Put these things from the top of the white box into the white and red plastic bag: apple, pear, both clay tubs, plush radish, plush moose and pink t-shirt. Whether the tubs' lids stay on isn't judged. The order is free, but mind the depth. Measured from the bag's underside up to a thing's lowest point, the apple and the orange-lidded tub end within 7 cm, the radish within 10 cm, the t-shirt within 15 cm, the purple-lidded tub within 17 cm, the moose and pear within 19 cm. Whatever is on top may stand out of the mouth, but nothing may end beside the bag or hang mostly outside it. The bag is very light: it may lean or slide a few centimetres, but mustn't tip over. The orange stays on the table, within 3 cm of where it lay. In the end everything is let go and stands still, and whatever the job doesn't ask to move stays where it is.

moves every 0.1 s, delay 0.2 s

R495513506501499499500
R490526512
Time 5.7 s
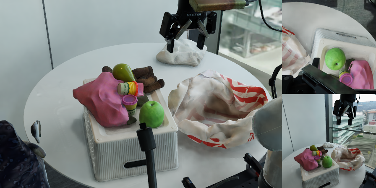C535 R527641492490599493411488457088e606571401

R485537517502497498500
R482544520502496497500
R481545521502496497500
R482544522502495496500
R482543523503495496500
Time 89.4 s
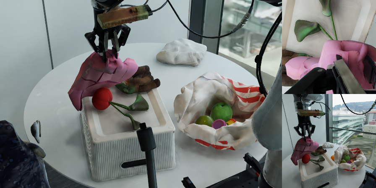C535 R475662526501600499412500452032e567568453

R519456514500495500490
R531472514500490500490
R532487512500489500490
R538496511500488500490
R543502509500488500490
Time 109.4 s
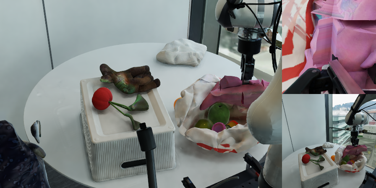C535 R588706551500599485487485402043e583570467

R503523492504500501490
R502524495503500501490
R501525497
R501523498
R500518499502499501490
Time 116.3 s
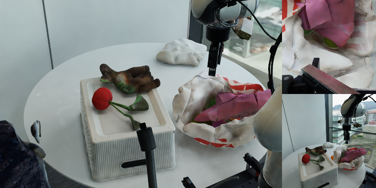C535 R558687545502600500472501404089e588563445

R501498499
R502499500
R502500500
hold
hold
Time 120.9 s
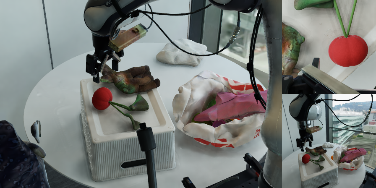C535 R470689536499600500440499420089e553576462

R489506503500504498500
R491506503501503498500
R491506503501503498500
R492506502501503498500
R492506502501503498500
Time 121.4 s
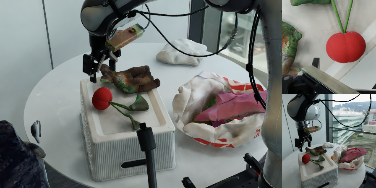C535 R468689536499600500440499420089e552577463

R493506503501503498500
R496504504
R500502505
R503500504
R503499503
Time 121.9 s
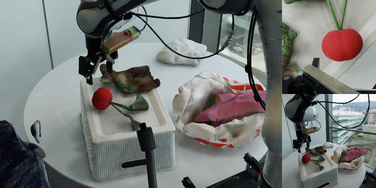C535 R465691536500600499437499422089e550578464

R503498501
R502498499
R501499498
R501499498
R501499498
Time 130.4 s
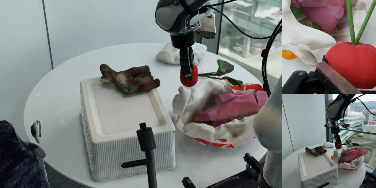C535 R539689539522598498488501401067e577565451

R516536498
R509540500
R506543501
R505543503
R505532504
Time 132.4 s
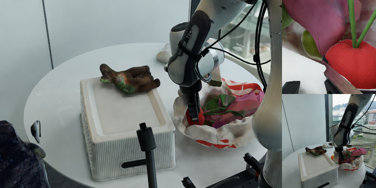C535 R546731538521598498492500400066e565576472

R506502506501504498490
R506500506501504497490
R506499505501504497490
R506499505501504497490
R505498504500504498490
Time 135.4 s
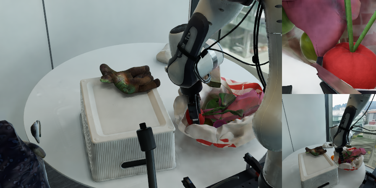C535 R548732540523597498489501401080e564577474

R499442494
R498438492
R498438489
R498435487499498502500
R496431487499497502500
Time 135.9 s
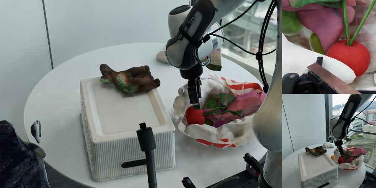C535 R548715542524597499487502401080e570571464

R484434493499498503500
R471438499499499504500
R458458507498500505500
R451479514498501506500
R449495518498502506500
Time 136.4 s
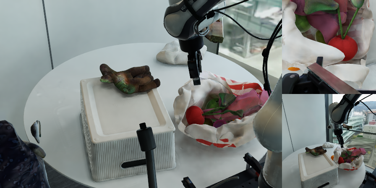C535 R544690541523597500487504401080e578565451

R463506514497502504500
R462510517497503503500
R459511519497504504500
R451510522498504504500
R460509516498504503500
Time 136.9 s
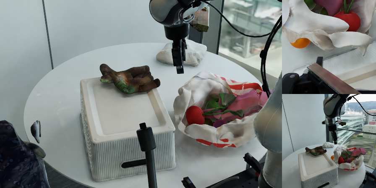C535 R531685546517598501485503401080e575566453

R458509517498504503504
R456509518498504504500
R451509521498505505500
R460509517498504504500
R459510517498504504500
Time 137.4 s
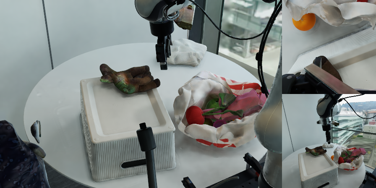C535 R518685553513599501482504402084e569569460

R456511519498504504500
R450510521498505505500
R459510516498504504500
R458511517498504504500
R456511519498505504500
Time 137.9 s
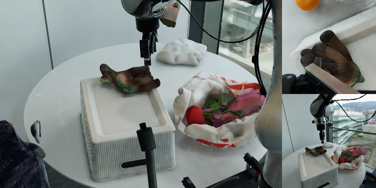C535 R505685559509600502479504402084e563574466

R453510520498505505500
R459510517497504504500
R462511515497504504500
R466511513497503504500
R468511512498503504500
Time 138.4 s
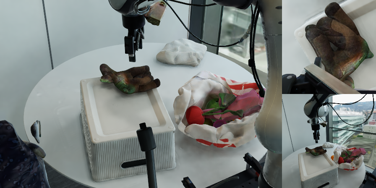C535 R493685565506600502475504403084e557579472

R471511510498503503500
R474510508497503503500
R477510507497503503500
R479510506497503503500
R481510505497503503500
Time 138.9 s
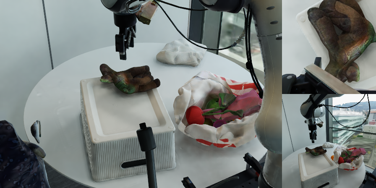C535 R486686569504600502473503404084e553583476

R481510504497502503500
R481510504498502503500
R484510503498502502500
R486510501497502502500
R489510500497502502500
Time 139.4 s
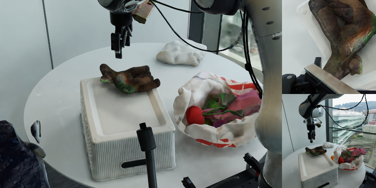C535 R483686571502600503472503404084e551586477

R490510500497502502500
R490509499497502502500
R491509499497501502500
R492508499
R495506500
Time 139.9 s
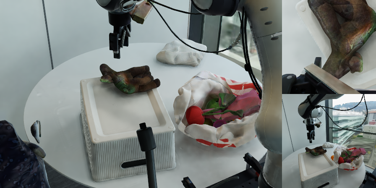C535 R481686572502600502471502404084e551587478

R498503501
hold
R501498501
R501498500
hold
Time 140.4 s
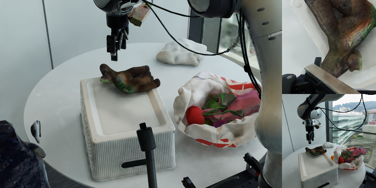C535 R479689572501600500471500404084e549589480

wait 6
R499509500500501500500
R497518501500502500500
R495527503500503500500
R492533504501505500500
R490535507502505501500
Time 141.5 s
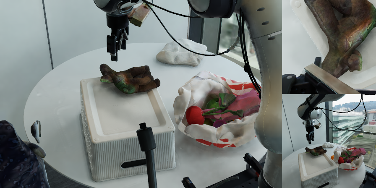C535 R479690571501600499470499404084e549590480

R488535508502506501500
R489537508502504501500
R490536508502503501500
R490530508503502501500
R491527507503502501500
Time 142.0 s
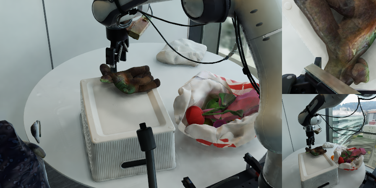C535 R478702571502600498467499406084e547594483

R492522507503502501500
R492519507503502501500
R492517506503502501500
R493515506503502501500
R493513506502501501500
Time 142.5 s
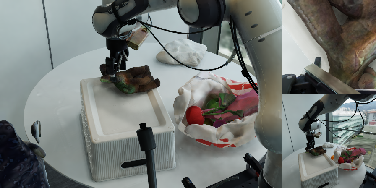C535 R478711572502600498466499406084e545598485

R493510506502501501500
R493510506503501501500
R493510506503501502500
R493510506503501501500
R494509505
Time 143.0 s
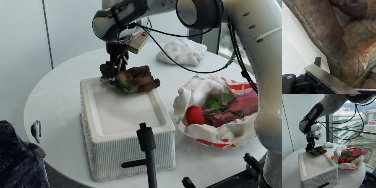C535 R478715572502600498466499406084e544600486

R494507505
R494505505502501501460
R494504506502501501460
R494503506502501501460
R494503506502501501460
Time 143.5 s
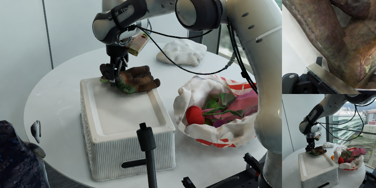C535 R478716572502600498466499406076e544601487

R495504504502501501460
R496505503502501501460
R497504502502501501460
R498504501501501500460
R499503500
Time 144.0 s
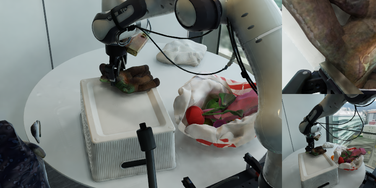C535 R477716573501600499465500406059e544601487

R500503500
R500502500
R500502500
R501502500
R501502500
R501502500
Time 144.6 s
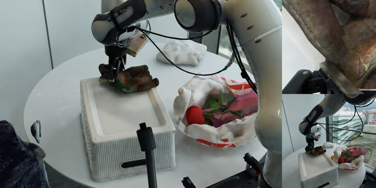C535 R476717573500600500464500407059e543601487

R501502499
R501502499
R501502499
R501502499
R501502499
R501502499
R501502499
R501502499
R501502499
R501502499
R501478499
R501453499
R502430499
R505410497
R508423495
R521426488498499498490
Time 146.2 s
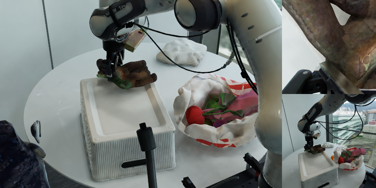C535 R474709575499600501464501407059e544600486

R532432483498498498490
R546446478499491495490
R556458474499485493490
R556471473499483492490
R560480470499482492490
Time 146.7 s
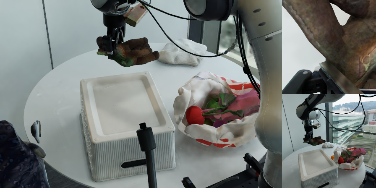C535 R477688574500600502467502406059e549590481

R562484469499482493490
R565485468500482493490
R555485473500485495490
R555484472501485495490
R556485472501483495490
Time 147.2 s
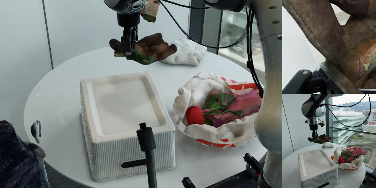C535 R490685568507600502482503402059e555582475

R560486471501482495490
R552486474501485496490
R554485473501484496490
R555485472502483495490
R559486470502482495490
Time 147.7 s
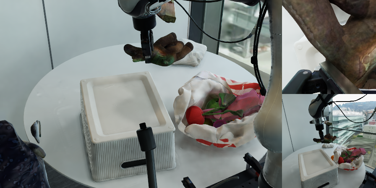C535 R507685562512599504499504400059e562574468

R551487473502485496490
R552487472501484496490
R554487472502483495490
R558487471502482495490
R550487474502485496490
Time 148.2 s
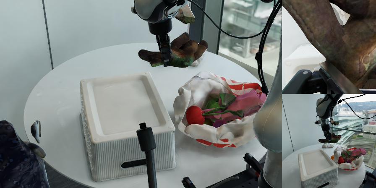C535 R521684556517598507515504401059e569569460

R551487473501484496490
R552488472501483495490
R556489471502481495490
R548489475502485496490
R548494474502483495490
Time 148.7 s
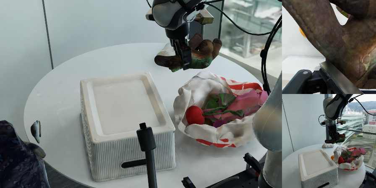C535 R535684550521597511531504405059e576565452

R549499474502480494490
R540500478502483495490
R536511480501488497490
R532520483501492499490
R530527485501494499490
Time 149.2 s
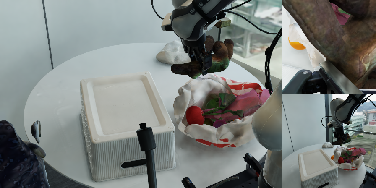C535 R548686545524596516546503411059e582563445

R526534488500495499490
R520540492500496499490
R515536495500497499490
R511535496
R509531497
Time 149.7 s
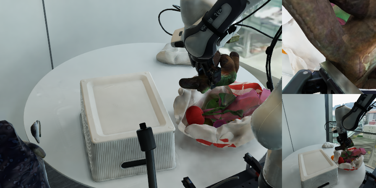C535 R555698542523596517550503413059e582564448

R508526497
R509515497
R509511497
R508507498
R508506499
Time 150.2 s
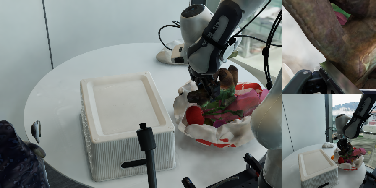C535 R555711541523596516550502414059e577566457

R508506499
R508505499
R508504499
R508504500
R507503500
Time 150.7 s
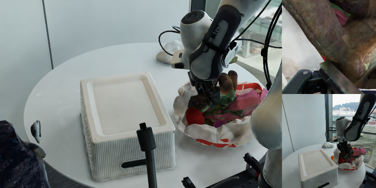C535 R555716541523596516550502414059e576568460

R507500501502499499520
R507497501502499499520
R507495501501499499520
R506493501501499499512
R506493501
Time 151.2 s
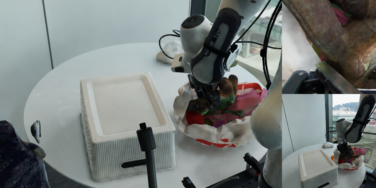C535 R556718541524596516550502413070e575569463

R507494500
R506494499
R505494499
R502494498
R501495497
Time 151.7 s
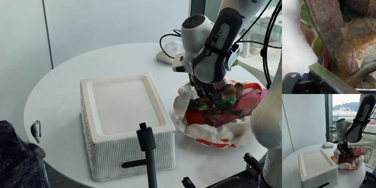C535 R557718542524596517551503414078e575569463

R500497495
R500499494
R501500494
R501500496
R501500498
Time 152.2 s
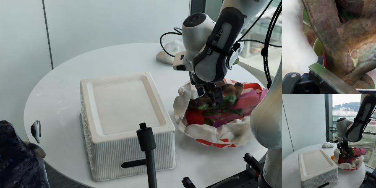C535 R557717542524595518551503414078e576568462

hold
hold
hold
R496484497
R493466495
R490450493
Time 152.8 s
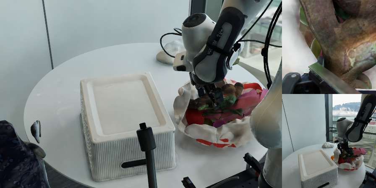C535 R557716541524595517551503414078e577568460

R489440492
R492436492
R495437493499497502500
R501433497499497502500
R506429501498497502500
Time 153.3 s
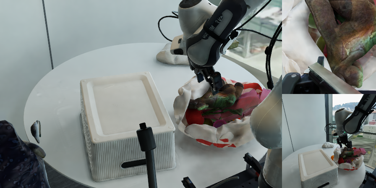C535 R555699541526595518549503413078e582564447

R510425507498497502507
R511423513498497502507
R513423516498497502508
R514424518498497503500
R508448514498497503500
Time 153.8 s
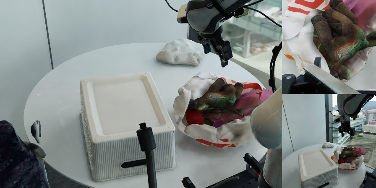C535 R560672541527594519549503413086e591562431

R501472510497497503500
R496492507497497502500
R494502506496497502500
R493504506497497502500
R493504507497497502500
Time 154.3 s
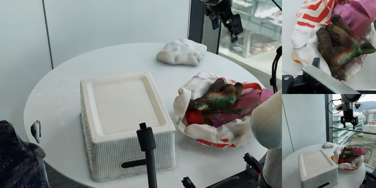C535 R565655544526594520549504413088e595563425

R494503507497498502500
R494501507
R496500505
R497500503
hold
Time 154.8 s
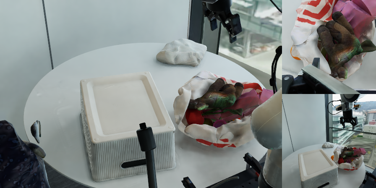C535 R563656545524595517551503414088e594562427

R500499498
R501499498
R501499497
R501499497
R501499498
R501499498
R501499498
R501499498
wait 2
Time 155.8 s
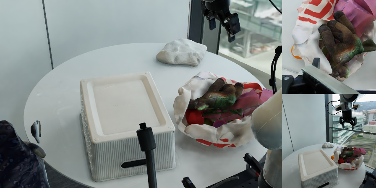C535 R563656546524596517551502414088e594562428

hold
hold
R500502499
R500502499
hold
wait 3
